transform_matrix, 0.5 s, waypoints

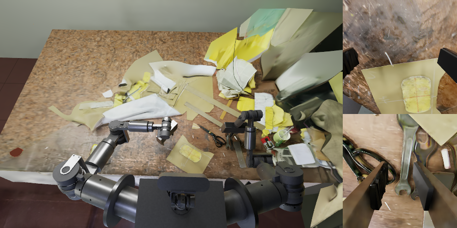R 461 -382 59, -4 8 -100, 5 -100 -8, 30. L 401 79 97, 0 0 -100, 76 -65 0, 96. Camera -116 38 1419, 48 1 -88, 3 -100 0
right matrix: 0.998 0.047 -0.044 0.461 0.051 -0.995 0.082 -0.382 -0.040 -0.084 -0.996 0.059; gripper: 0.030
left matrix: 0.646 0.763 0.000 0.401 0.763 -0.646 0.001 0.079 0.001 0.000 -1.000 0.097; gripper: 0.096

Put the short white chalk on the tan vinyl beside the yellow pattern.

right matrix: 0.987 0.161 -0.019 0.463 0.161 -0.987 0.021 -0.140 -0.016 -0.024 -1.000 0.051; gripper: 0.028
left matrix: 0.645 0.764 0.000 0.401 0.764 -0.645 0.000 0.078 0.000 0.000 -1.000 0.097
